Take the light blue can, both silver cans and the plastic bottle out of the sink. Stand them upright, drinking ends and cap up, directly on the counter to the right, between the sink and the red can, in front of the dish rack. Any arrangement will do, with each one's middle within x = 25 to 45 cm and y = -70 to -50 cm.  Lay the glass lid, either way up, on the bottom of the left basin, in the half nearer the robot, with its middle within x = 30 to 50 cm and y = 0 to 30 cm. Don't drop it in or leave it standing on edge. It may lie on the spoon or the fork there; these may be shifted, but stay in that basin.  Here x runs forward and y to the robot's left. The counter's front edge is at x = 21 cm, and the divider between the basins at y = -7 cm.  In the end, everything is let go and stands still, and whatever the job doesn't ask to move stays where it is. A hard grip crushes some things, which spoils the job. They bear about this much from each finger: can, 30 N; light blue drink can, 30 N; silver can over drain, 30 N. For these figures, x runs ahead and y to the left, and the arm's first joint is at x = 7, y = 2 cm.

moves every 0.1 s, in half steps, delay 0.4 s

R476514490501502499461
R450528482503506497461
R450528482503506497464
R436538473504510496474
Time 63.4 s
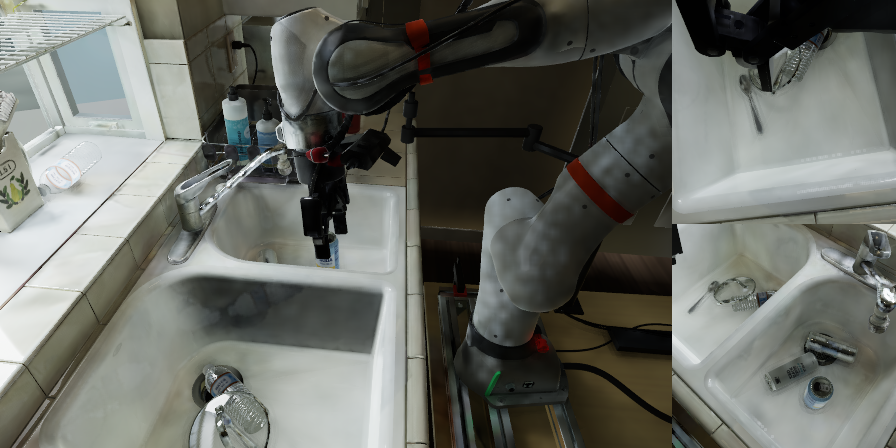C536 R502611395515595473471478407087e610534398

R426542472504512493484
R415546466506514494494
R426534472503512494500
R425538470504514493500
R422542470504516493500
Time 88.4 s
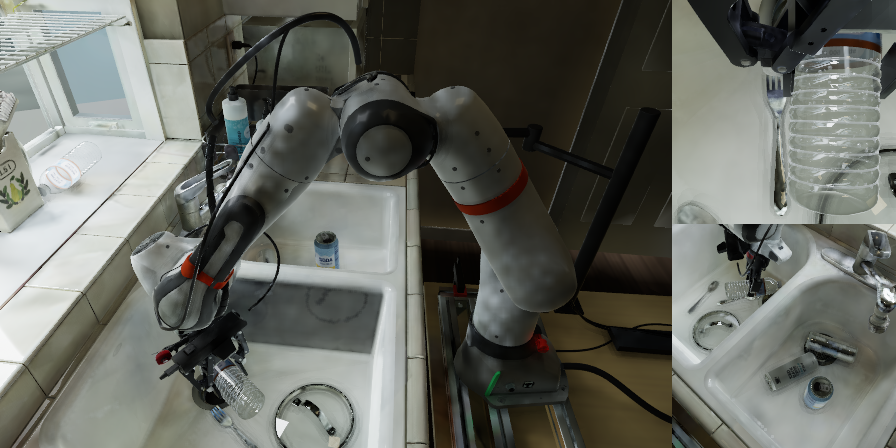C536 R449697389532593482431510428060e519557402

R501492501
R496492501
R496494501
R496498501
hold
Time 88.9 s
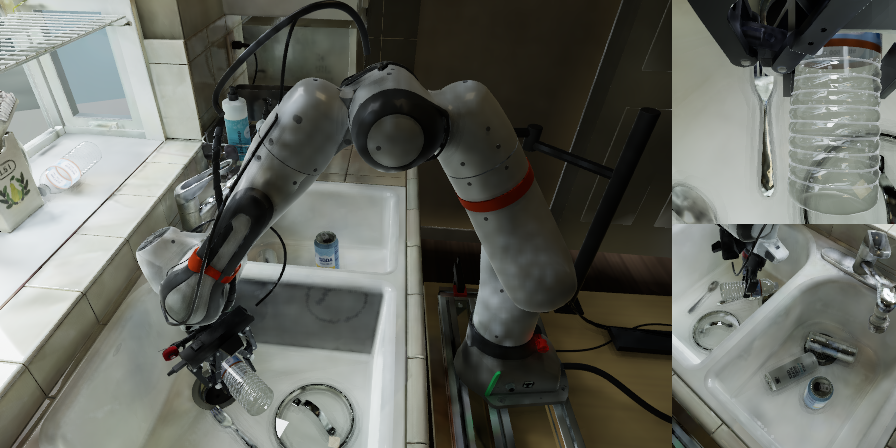C536 R454694389534592482431511428060e522554402

hold
hold
hold
hold
hold
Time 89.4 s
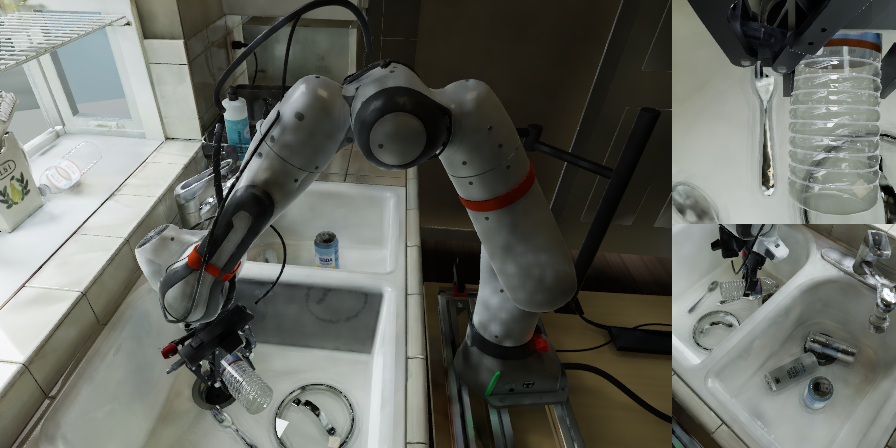C536 R454693389534592482431511428060e523553402

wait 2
R503472503507502501490
R507440510516502504490
R520398525527502507490
R534362537537498511490
R551344551541498515490
R564338561542498517490
R574346573541500518490
R578354583541502518490
R579370593538506518490
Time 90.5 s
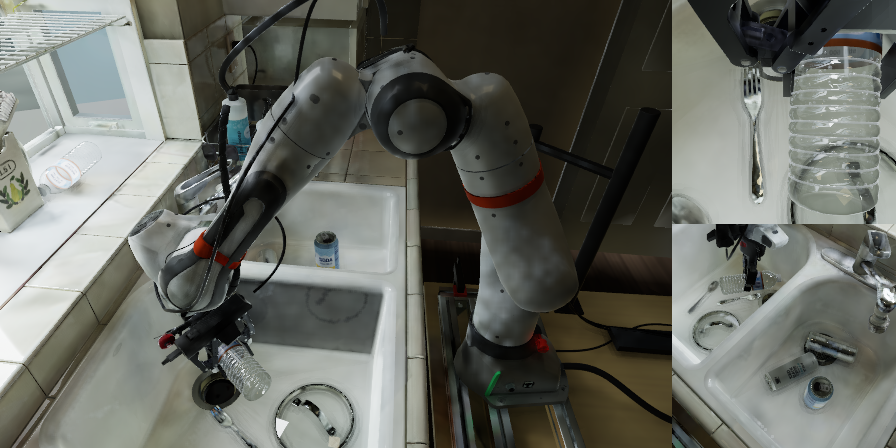C536 R454682393532595492430518431060e529547401

R581380600538510518490
R574406596533512515490
R567426586528514514490
R558442580524514513490
R543460559517510508490
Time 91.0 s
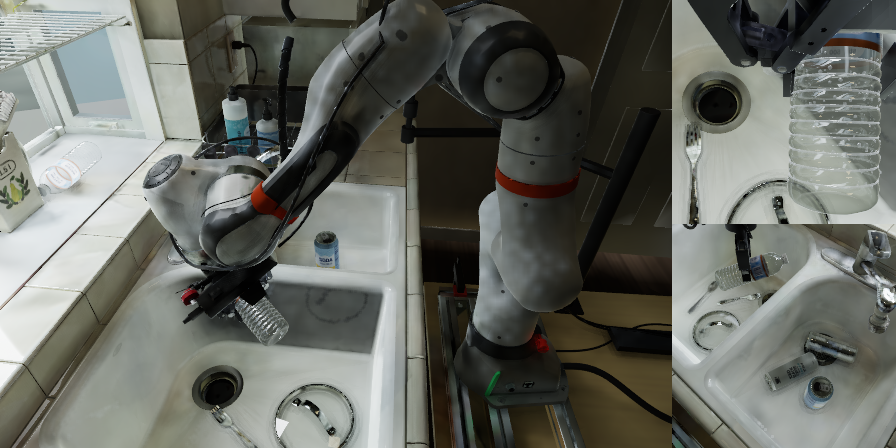C536 R463655407523596516427528438060e553534400

R540466562516512507490
R538468569517514506490
R541466581520518506490
R534472565516514507490
R534474568516514507490
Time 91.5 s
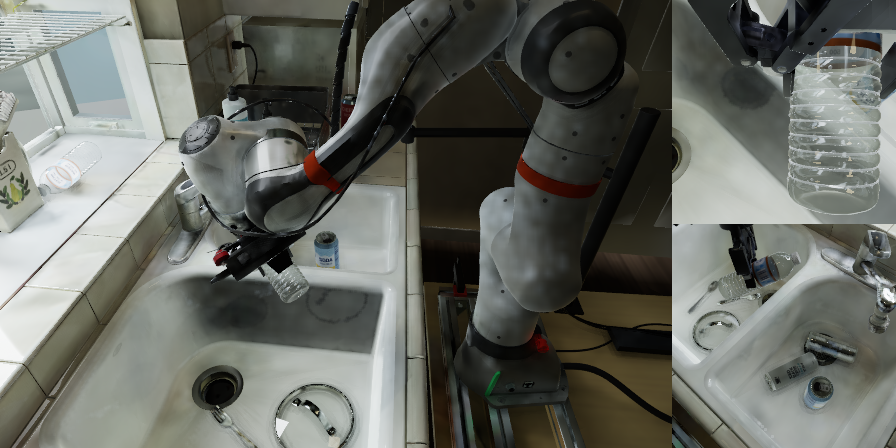C536 R474641423519593530419532451060e570529401

R537474571517516506490
R541474581520518506490
R533478566516514504490
R533480569517516506490
R536480572517518506490
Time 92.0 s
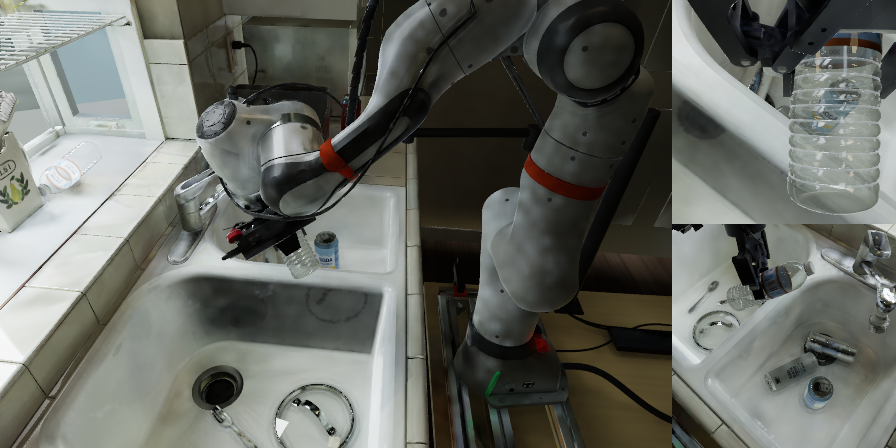C536 R480636437521590537413535465060e576529401

R537480582520520506490
R531484568516516504490
R533484569518516504490
R533482572521516504490
R537480579523518506490
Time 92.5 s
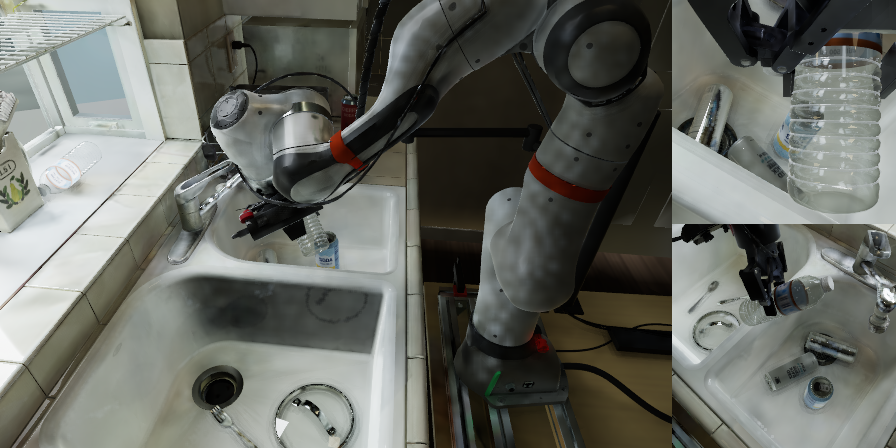C536 R486632451525586544409536481060e579528402

R531484565518514504490
R531484568518514504490
R536484572521514504490
R538482581525514506490
R531488565520510506490
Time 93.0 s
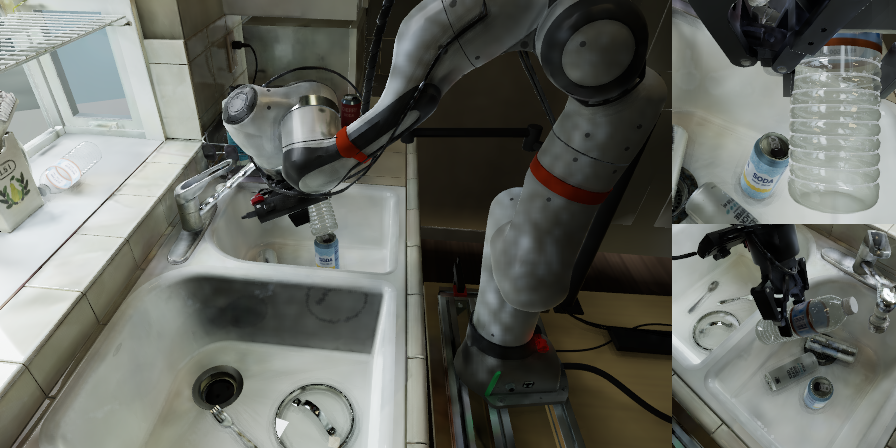C536 R493629465529581551407535498060e580528402

R534490565520510506490
R534490568523510506490
R538490578524510507490
R530494564520506506490
R530498566518506504490
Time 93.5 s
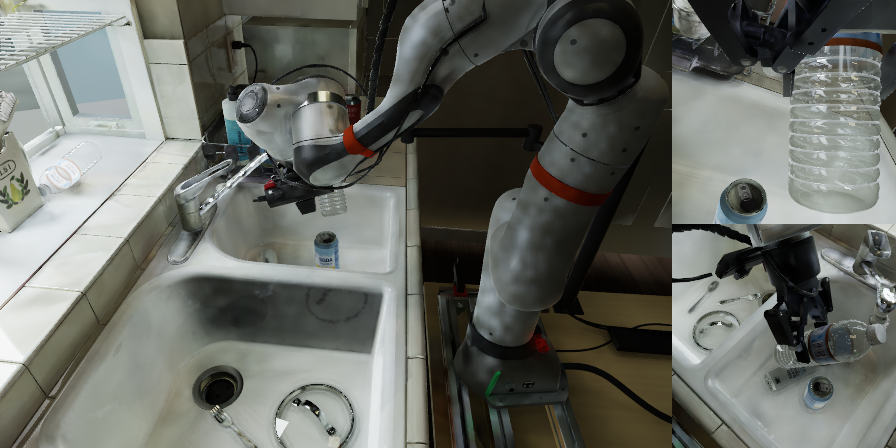C536 R499626477534575557406533511060e580528402

R530500569520506506490
R533502581521506507490
R524508566517504506490
R524512569517502506490
R523514573518504504490
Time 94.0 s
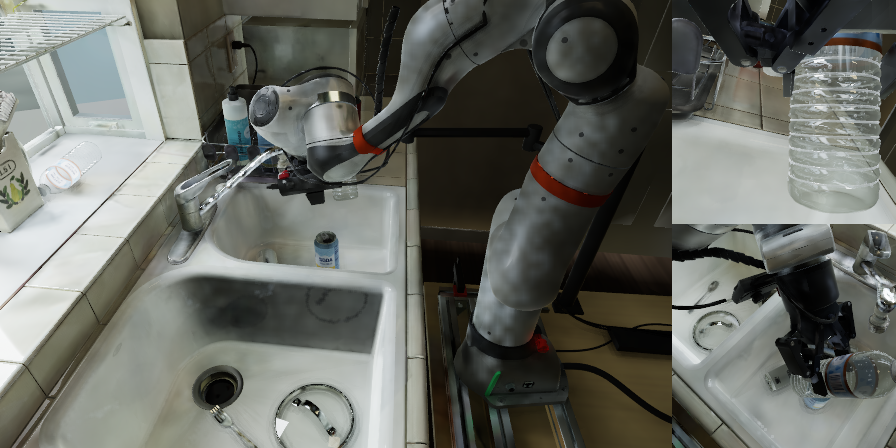C536 R507624490538567564408529525059e580529403

R526514582520504506490
R517516568516502504490
R520518571516502504490
R521516575517504503490
R526516585520504503490
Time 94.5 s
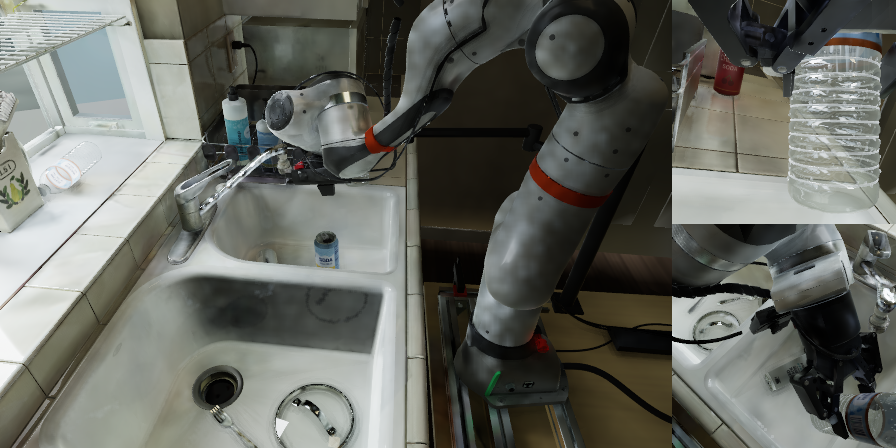C536 R516622505542557570410522536059e580529404

R516516572514502503490
R514518576516504504490
R513518583517504503490
R517518593520506503490
R510520581516502501490
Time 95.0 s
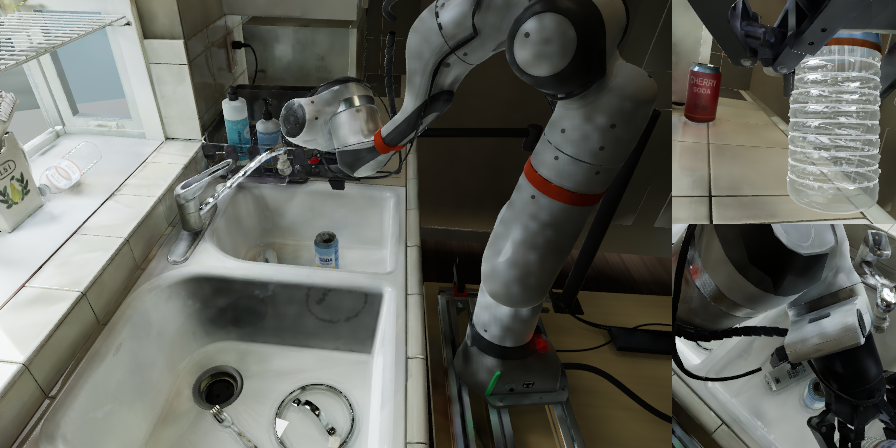C536 R525622517547549574412516545059e576529407

R512526582517504503490
R513530583518504501490
R510530581517504503490
R507540575517502503490
R502544566514502503490
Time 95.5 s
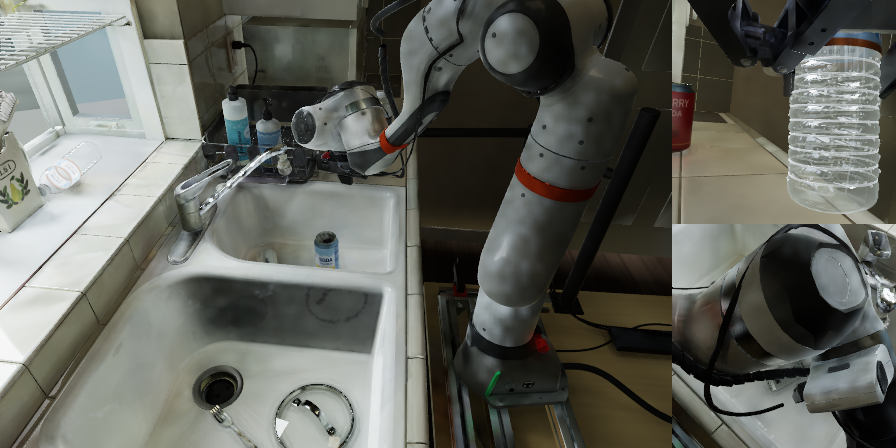C536 R532623528551541576415510552059e572530411

R496546555513500501490
R489538542507498501490
R482536533
R480534526
R480532520500494500490
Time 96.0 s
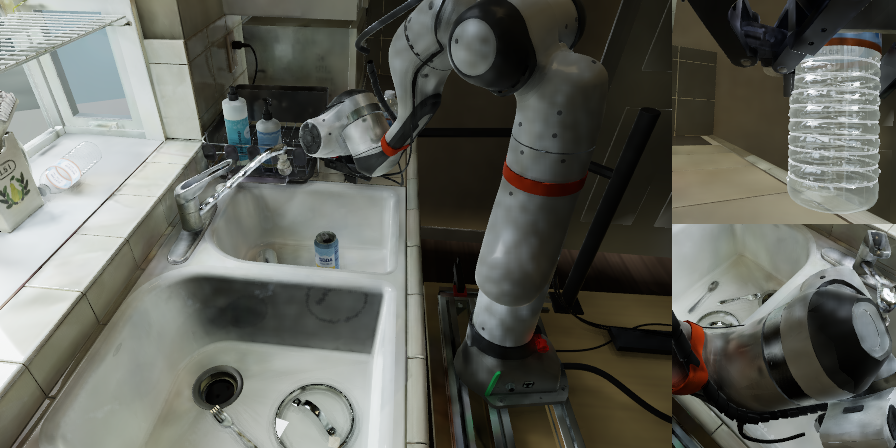C536 R538626538555533577419502558059e565532417

R482530518499494499490
R482530518499494499490
R482532518497494500490
R480532517497492500490
R482530516497492500490
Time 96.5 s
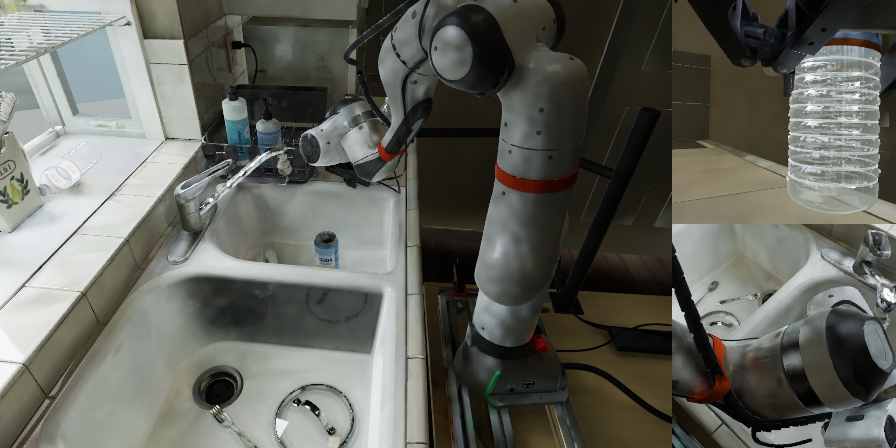C536 R538631541557530577420499560059e560534420

R482526516497492500490
R482522516497492500490
R482518516497492500490
R482516516497492500490
R482514516497492500490
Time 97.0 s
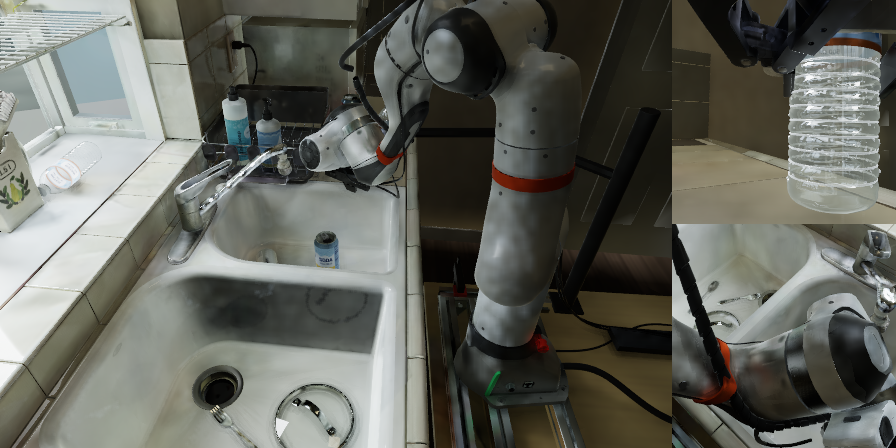C536 R538634541557529577420499560059e558535422

R482514516496492501490
R484514513497494500490
R490510510
R494506506
hold
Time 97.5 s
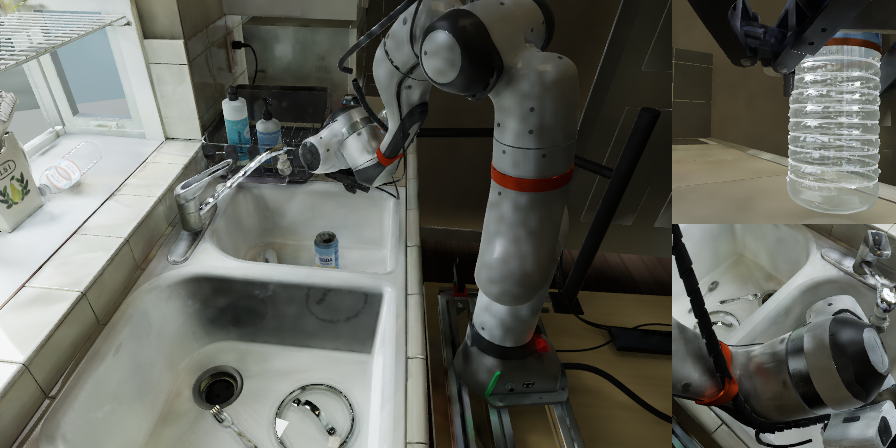C536 R537635542556530578419499558059e557536422

hold
R501496499
R501496499
R503496497
R501496496
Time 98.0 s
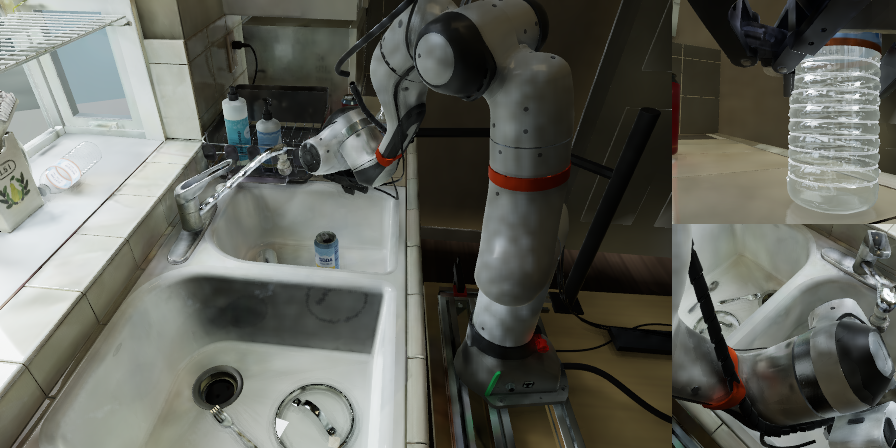C536 R536637543554530578418500557059e555536423

R501498496
R500498497
R500498497
R500498497
R500498497500500500522
R500498497500500500522
R500498497500500500522
R501498496500500500512
R500498497
R501498496
R501498496
